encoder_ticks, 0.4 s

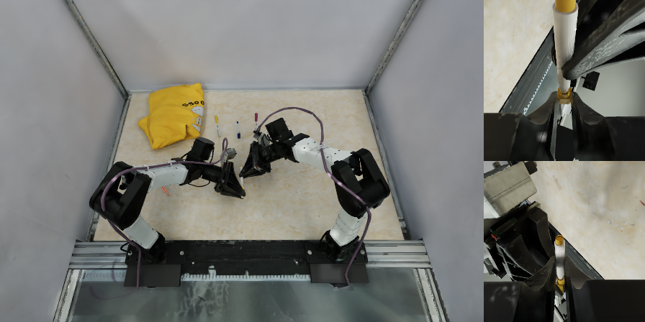R joints 31 99 62 -20 -45 43, 248 1 126, -4 81 -59, -1 -59 -81, 8. L joints -31 94 43 1 62 -49, 177 9 123, -20 -91 -35, 3 -37 93, 13. Camera -164 -20 961, 48 3 -87, 0 -100 -3
2398,3171,2748,1822,1538,2539,8,1697,3113,2532,2056,2755,1494,13

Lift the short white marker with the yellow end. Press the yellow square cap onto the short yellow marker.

2413,3163,2730,1783,1498,2544,0,1726,3128,2571,2062,2714,1522,0
